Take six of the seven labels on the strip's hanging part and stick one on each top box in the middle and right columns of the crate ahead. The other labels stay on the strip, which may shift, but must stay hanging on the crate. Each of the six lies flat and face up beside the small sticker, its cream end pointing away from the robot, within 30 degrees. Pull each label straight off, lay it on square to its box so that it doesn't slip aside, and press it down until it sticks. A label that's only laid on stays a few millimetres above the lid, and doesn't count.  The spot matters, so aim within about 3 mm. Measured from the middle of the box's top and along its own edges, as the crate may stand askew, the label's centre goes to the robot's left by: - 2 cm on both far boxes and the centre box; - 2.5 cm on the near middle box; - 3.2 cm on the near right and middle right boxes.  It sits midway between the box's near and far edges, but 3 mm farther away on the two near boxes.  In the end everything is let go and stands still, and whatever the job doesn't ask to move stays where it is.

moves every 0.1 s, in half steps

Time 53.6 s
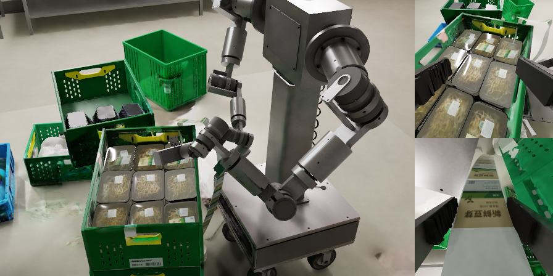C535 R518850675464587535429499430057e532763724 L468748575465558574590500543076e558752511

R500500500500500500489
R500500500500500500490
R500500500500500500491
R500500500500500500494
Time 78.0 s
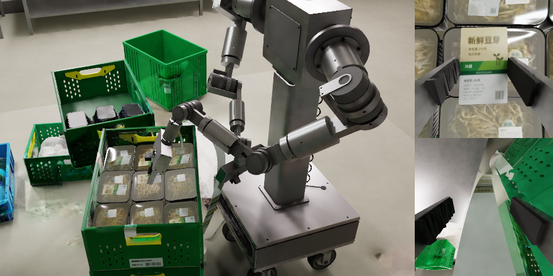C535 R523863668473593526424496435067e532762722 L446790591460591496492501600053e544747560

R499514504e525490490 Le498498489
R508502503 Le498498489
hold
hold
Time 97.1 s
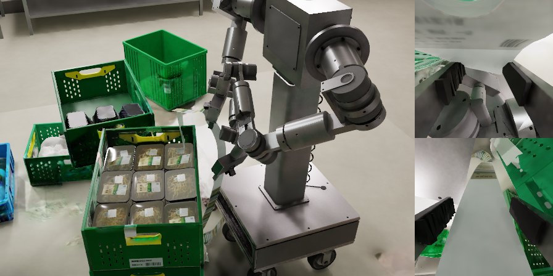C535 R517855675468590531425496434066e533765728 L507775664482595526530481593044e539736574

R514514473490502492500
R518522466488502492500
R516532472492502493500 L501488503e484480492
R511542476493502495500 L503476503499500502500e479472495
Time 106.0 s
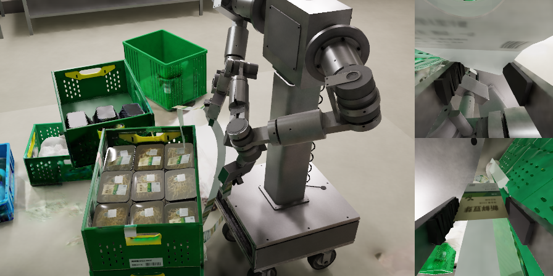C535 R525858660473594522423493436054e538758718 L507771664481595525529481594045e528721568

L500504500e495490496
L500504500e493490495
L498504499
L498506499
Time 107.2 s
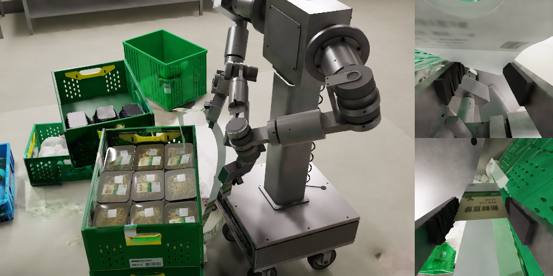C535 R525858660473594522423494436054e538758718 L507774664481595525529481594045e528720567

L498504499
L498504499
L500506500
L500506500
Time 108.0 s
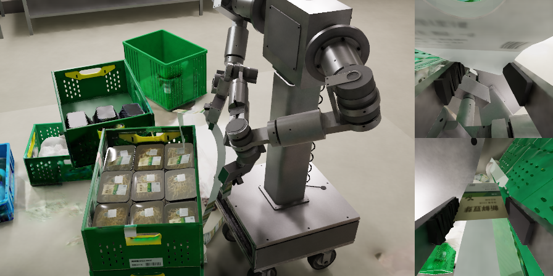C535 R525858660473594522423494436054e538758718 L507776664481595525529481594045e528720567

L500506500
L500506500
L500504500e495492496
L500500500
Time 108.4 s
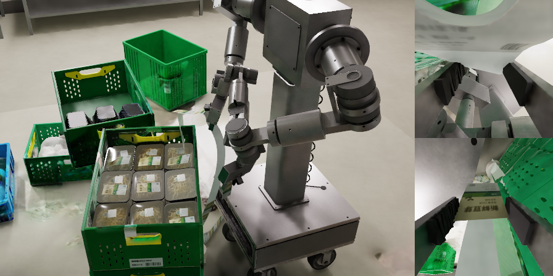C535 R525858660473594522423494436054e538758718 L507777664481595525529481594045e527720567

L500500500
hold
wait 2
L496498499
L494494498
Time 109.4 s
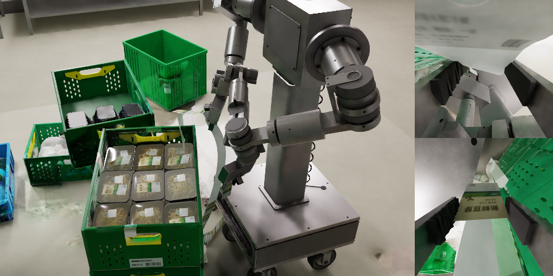C535 R525858660473594522423494436054e538758718 L507776664481595525528481594049e527720566

L500502500500504500500
L501502504500496500500
L501502504500494500500
L499502504500494500500
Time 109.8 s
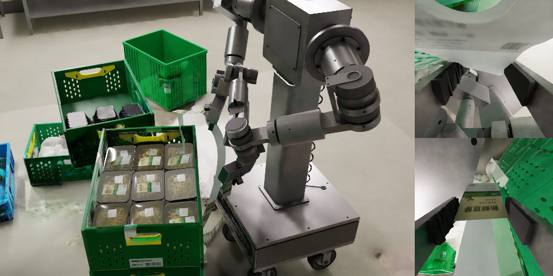C535 R525858660474594522423494436054e538758718 L507777664481595525528481594048e527720567

L498502499501500498500
L498502495501506498500
L496502494500506500500
L499502497500500500500
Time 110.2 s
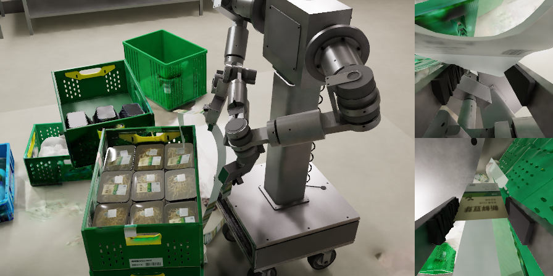C535 R525858660474594522423494436054e538758718 L507777664482595526530481593048e527720566

L503502499500494500500
L504502501
L505502504500496500500e497492503
L503502503
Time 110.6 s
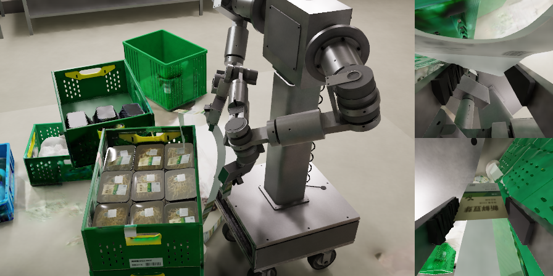C535 R525858660474594522423494436054e538758718 L507777664481595525527481594048e527719566

L500500500500502500500
L498502499500506500500
L496502499500506500500
L498502499500500500500
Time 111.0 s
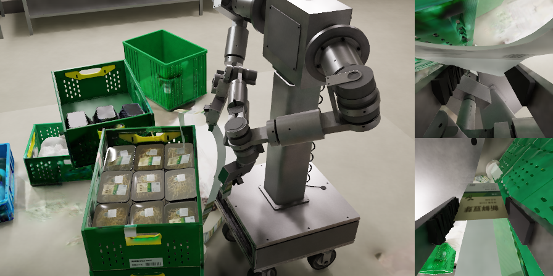C535 R525858660474594522423494436054e538758718 L507778664482595526530481593048e527719566

L497502501500496500500
L499502502500494500500
L500502500500494500500
L501502498
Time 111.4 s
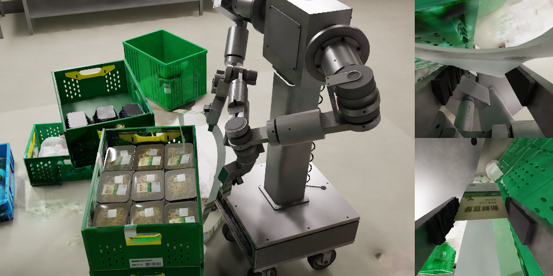C535 R525858660474594522423494436054e538758718 L507778664481595525527481594048e527719566

L501502496500504500500
L500502494500506500500
L499502496500504500500
hold
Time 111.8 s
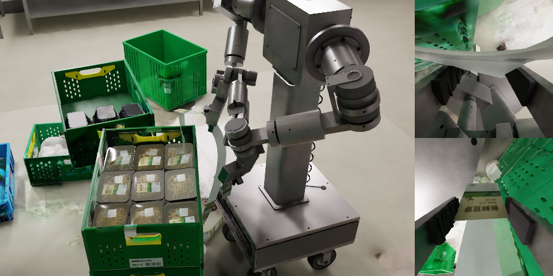C535 R525858660474594522423494436054e538758718 L507778664482595526530481593048e527719565

hold
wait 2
L500500500500500500494
L500500500500500500494
L500500500500500500489
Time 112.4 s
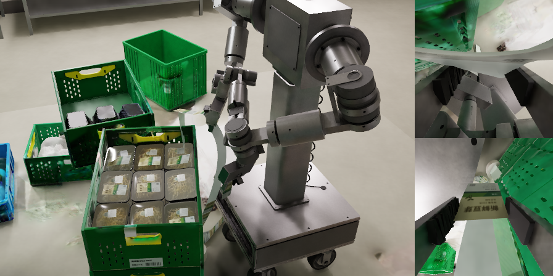C535 R525858660474594522423494436054e538758718 L507778664482595526530481593046e527719565

L500500500500500500494
L500500500500500500489
L500500500500500500494
L500500500500500500494
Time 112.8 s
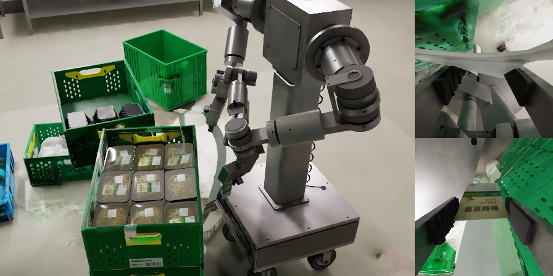C535 R525858660474594522423494436054e538758718 L507778664482595526530481593045e527719565

L500500500500500500494
L500500500500500500504
L500498500
L500496500
L500494500
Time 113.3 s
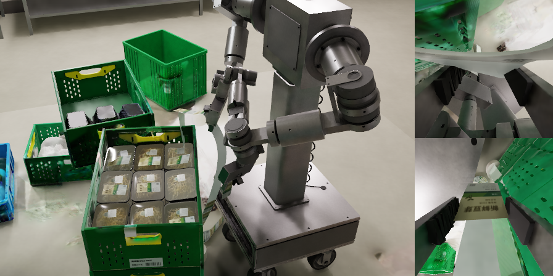C535 R525858660474594522423494436054e538758718 L507778663482595526530481593045e526719565

L500494500
hold
hold
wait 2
L497500501499498497500
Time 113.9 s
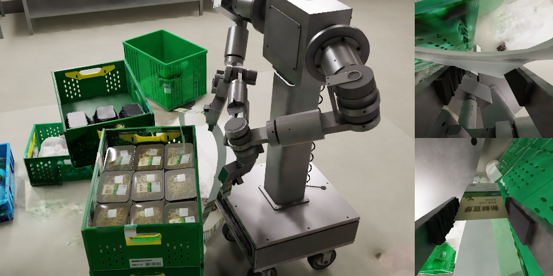C535 R525858660474594522423494436054e538758718 L507777664482595525530481593045e526718565

L497500501499496497500
L497498501498494499500
L497500503496494499500
L496500505497494497500
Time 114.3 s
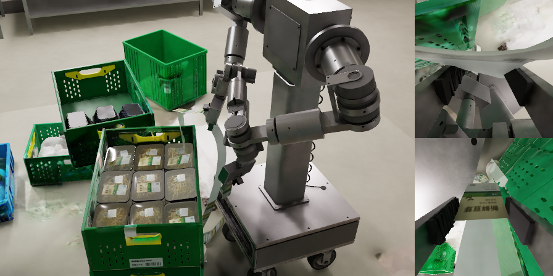C535 R525858660474594522423494436054e538758718 L506777664482596523527482595045e526718567

L497500503499492497500
hold
hold
hold
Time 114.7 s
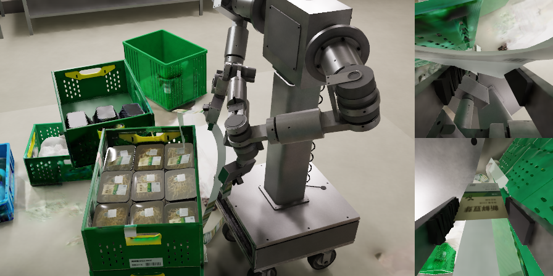C535 R525858660474594522423494436053e538758718 L506777664482596523524482595045e527717568

hold
hold
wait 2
L498500499498498499490
L497500501
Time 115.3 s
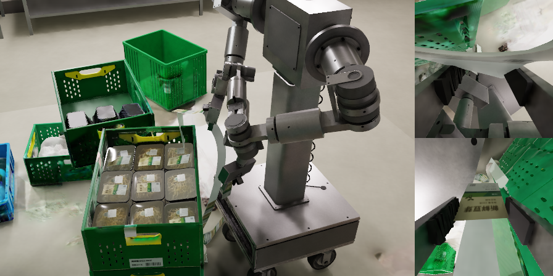C535 R525858660474594522423494436053e538758718 L506777664482596522523483596045e527717569

hold
L500502500
L500504500
L500506500
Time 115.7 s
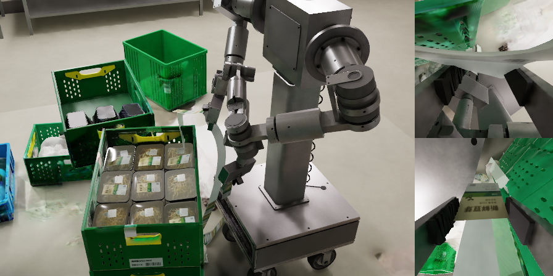C535 R525858660474594522423494436053e538758718 L506777665482596522523483596045e527717569

L500504500
L500504500
L498506499
L500500500
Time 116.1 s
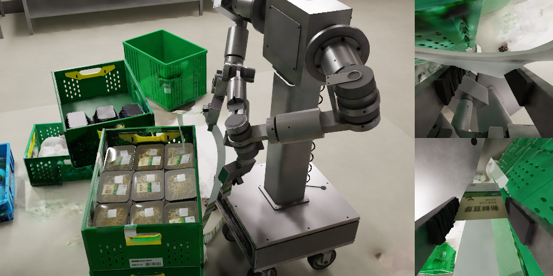C535 R525858660474594522423494436053e538758718 L506778665482596522522483596045e527718569

L500500500
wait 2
L500502500
L500504500
L500504500
L500506500
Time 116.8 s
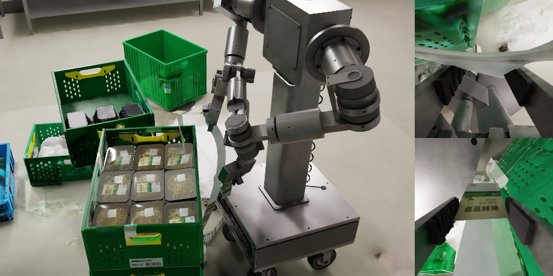C535 R525858660474594522423494436053e538758718 L506779665482596522522483596045e527718569

L500506500
L501506498
L500504500
L500504500
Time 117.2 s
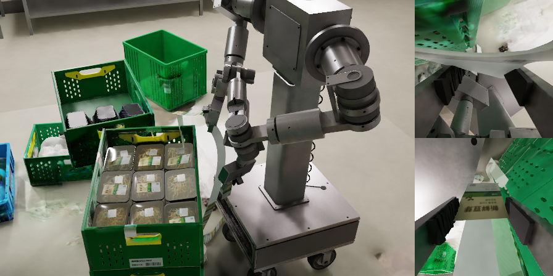C535 R525858660474594522423494436053e538758718 L506780665482596522522483596045e527718569

L500506500
L500506500
L501506498
L500506500
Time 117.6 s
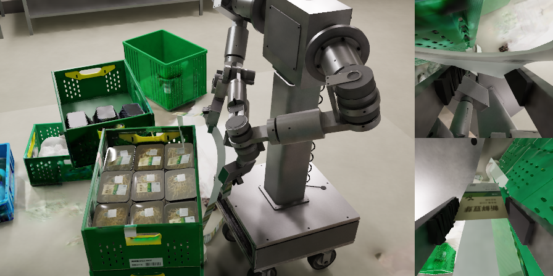C535 R525858660474594522423494436053e538758718 L506781665482596522522483596045e527719569

L500506500e496492499
L500500500
L500500500
hold
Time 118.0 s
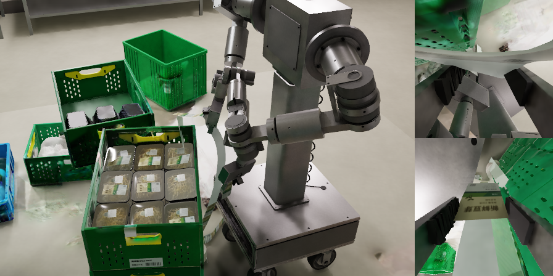C535 R525858660474594522423494436053e538758718 L506781665482596521522483596045e527718569

hold
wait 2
L500500500500500500522
L500500500500500500522
L500500500500498500506
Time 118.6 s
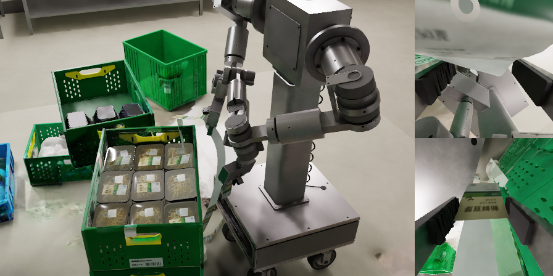C535 R525858660474594522423494436053e538758718 L506781665482596521523483596066e527718569

hold
L503486497
L506474496
L508448488
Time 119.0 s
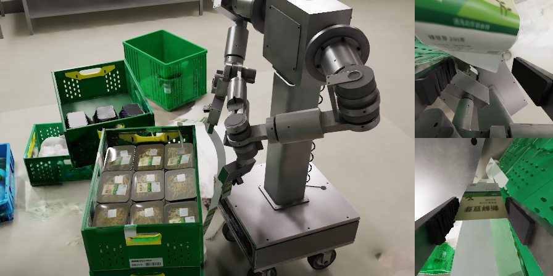C535 R525858660474594522423494436053e538758718 L507779664482596521522483596066e526717569

L510426482
R501488496499500497500 L499426466504510506500
R504474495495500496500 L490430450505520510500
R507446492490502492500 L476442430505528517500
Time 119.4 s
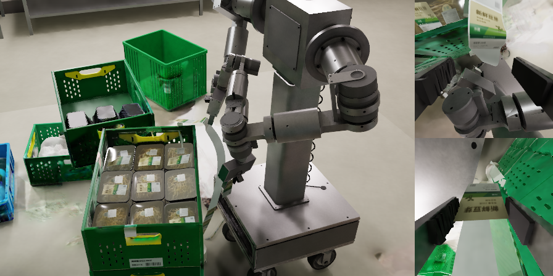C535 R526855659475595521423493437053e537760720 L507763657480595524531482593066e522710560

R508420488487504489500e472530543 L466452418507534522500
R510402484482504490500e469526540 L463458413509534522500e508520382
R510388482479504488500 L461460412509536522500e519528381
R513386481479504486500 L457470412507536522500
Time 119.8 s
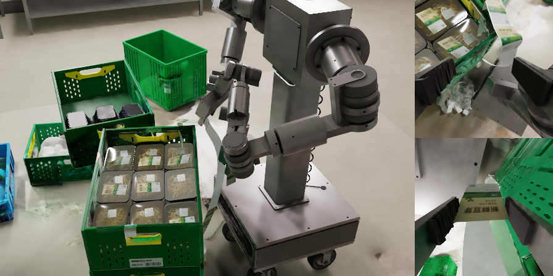C535 R529830655486599507420493440053e531765729 L499752636473588539563485576066e524713532

R511386481479504486500 L450478414507536522500
R511384481479504486500 L440492417507536522510e546534393
R511384481480504484500 L433506419506536524510e554544407
R500386477478504484500 L441514432508532520500
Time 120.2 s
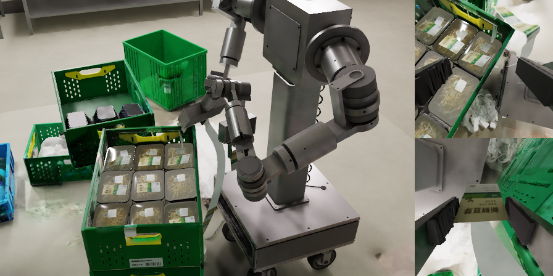C535 R532807652496600494418493444054e530765729 L487750621471581551583494556076e532718511

R488386474478504486500e465484479 L444516442507526515500
R470388470478506486500e452480474 L462514459503516510500
R454394469478506486500 L477508475501508504500e515516488
R439402468478504486500 L489502490e508518501
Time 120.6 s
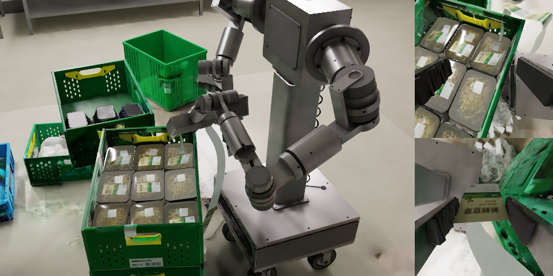C535 R524780645509596475415494448054e520760723 L478753612473577558590500543076e538721502

R429408466479504486500
R420416467479506486500
R415420465479506486500e431470484
R406436465478504484500e425472495
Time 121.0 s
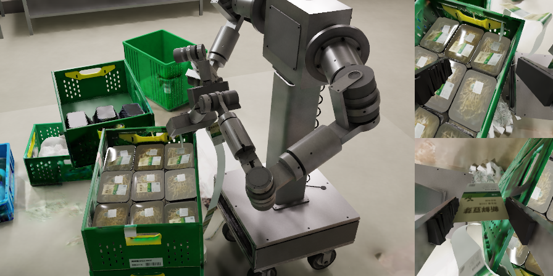C535 R507762637519589459412496452054e508754719 L478753612473577558590500543076e538721503

R397450461478506484500
R391478461479506486500
R388500462479504486500 Le504512506
R400510471481504487500 Le504514506
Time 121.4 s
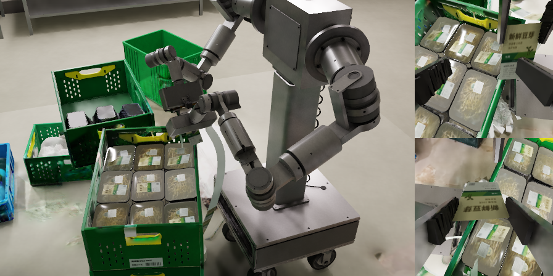C535 R486757629526580445411498455054e497751720 L478753612473577558590500543076e538722503

R412514473485504488500
R441512481490504492500
R465506490495502496500
R484504497
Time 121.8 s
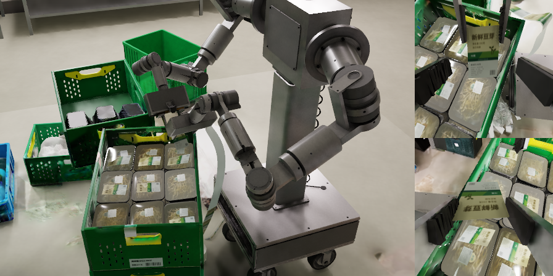C535 R472760625529573438410500457054e491750722 L478753612473577558590500543076e539723503

hold
hold
hold
L495512507502500501500
L491522514504500501500
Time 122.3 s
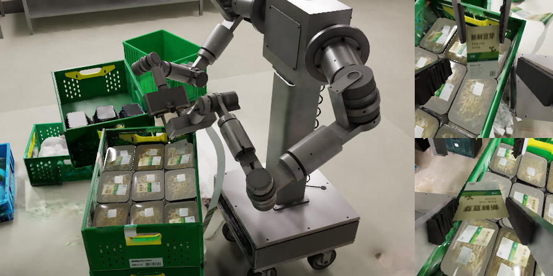C535 R472760625529573438410500457054e491750722 L478754612472576559590500543076e539724504

L488538523506498500500
L482550532507498498500
L489540524503500499494
L495524515500500500494e506522519
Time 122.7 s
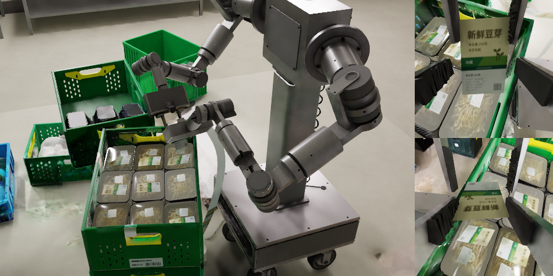C535 R472760625529573438410500457054e491750722 L474762618472574561590498544073e540729508

L497512508500500500489e504516512
L501504503501500498489
L500500500500500500489
L500498500500500500489
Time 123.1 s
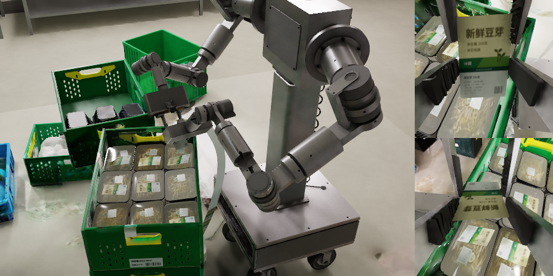C535 R472760625529573438410500457054e491750722 L474763619472574561590498544056e540731509

L500500500500500500489
L500500500500500500490
L500500500500500500491
L500500500500500500494
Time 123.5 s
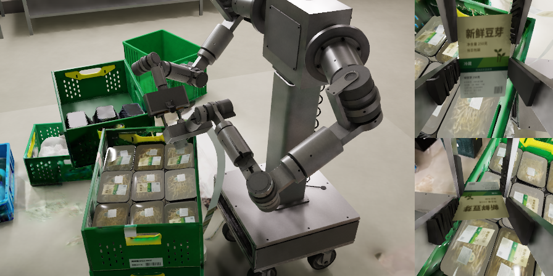C535 R472760625529573438410500457054e491750722 L474763619472574561590498544053e540731509

L500500500500500500494
L500500500500500500504
hold
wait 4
R500500500500500500523
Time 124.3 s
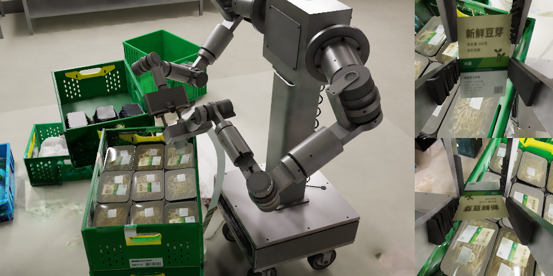C535 R472760625529573438410500457062e491750723 L474763619472574561590498544053e540731509

R500500500500500500523
R497492509500500500505
R491482518
R486462540 L499502491499494497500
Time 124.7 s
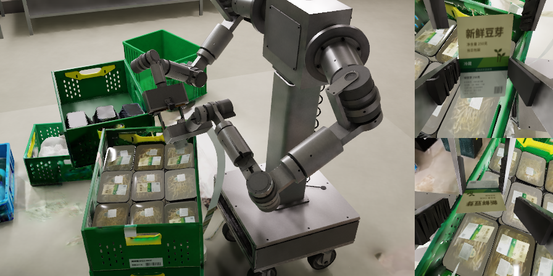C535 R470757628529573439410500457076e490750723 L474764618472574561589498545053e540730509

R482446562 L498506480496488492500
R498446565 L495514460492472487500
R517448565 L491518442488460481500
R517464547 L491522431485454476500
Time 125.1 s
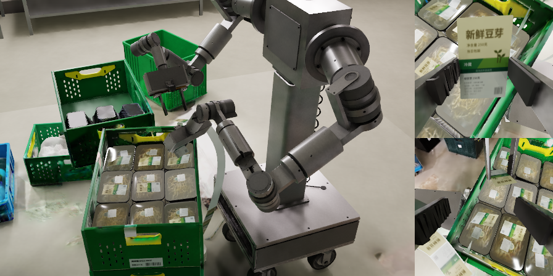C535 R471745642529573438410500457076e487749726 L473767607469582547575491566053e540730509

R510480527 L489524424484448473500
R504492512 L492528427482446472500e487500525
L492530432482446472500e486502533
L499544455483446471500
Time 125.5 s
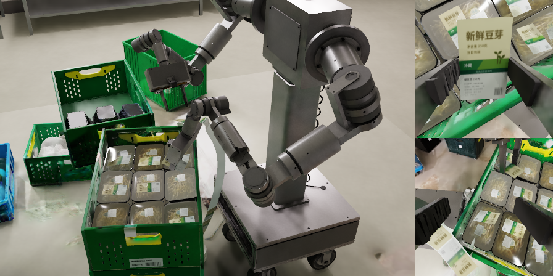C535 R472743645529573438410500457076e486750726 L471773592472593525543489590054e538729513

L503558473483442471500
L508560496483450475500
L513560511487458478500
L511542512491472484500
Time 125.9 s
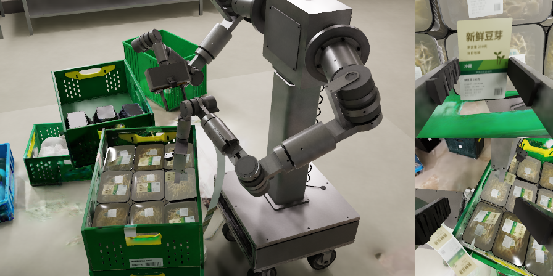C535 R472743645529573438410500457076e486750726 L473787590487599504502496600053e533730527

L506526508494484492500
L501512503499492497500e502510518
hold
hold
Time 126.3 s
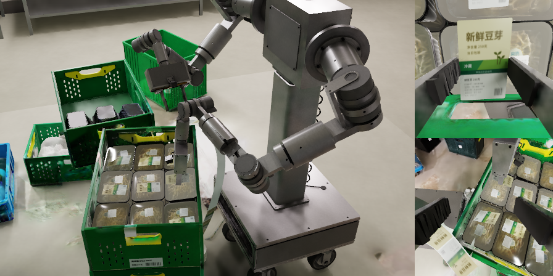C535 R472743645529573438410500457076e486750726 L474790590490600501495498600053e533731531

hold
hold
L504510501
L506522500499500504500
L509534499
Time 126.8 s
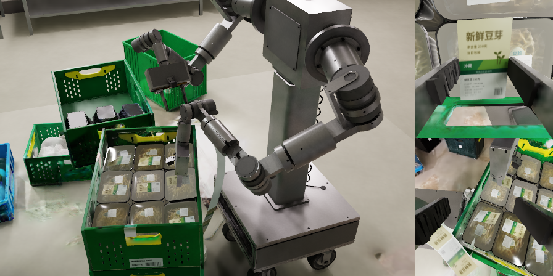C535 R472743645529573438410500457076e486750726 L475793591489599501496499600053e534733531

L511540500499500502500
L507530498
L503522499
L500512500
